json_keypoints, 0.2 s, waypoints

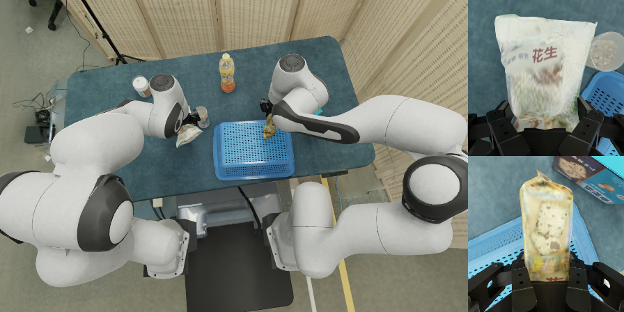R 434 -215 169, 0 0 -100, -42 -91 0, 40. L 412 146 150, 0 0 -100, 39 -92 0, 75. Camera -5 -37 1078, 30 -1 -95, -6 -100 -1
{"right": {"points": [434.0, -215.2, 289.3, 446.0, -187.7, 169.3, 421.1, -241.8, 169.2]}, "left": {"points": [411.6, 146.3, 269.7, 430.3, 102.3, 149.7, 393.3, 190.2, 149.7]}}

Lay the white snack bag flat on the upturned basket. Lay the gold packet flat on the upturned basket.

{"right": {"points": [417.8, -217.1, 292.7, 426.9, -188.7, 172.7, 407.3, -245.3, 172.8]}, "left": {"points": [402.6, 123.2, 272.6, 419.1, 78.2, 152.6, 386.8, 168.2, 152.5]}}
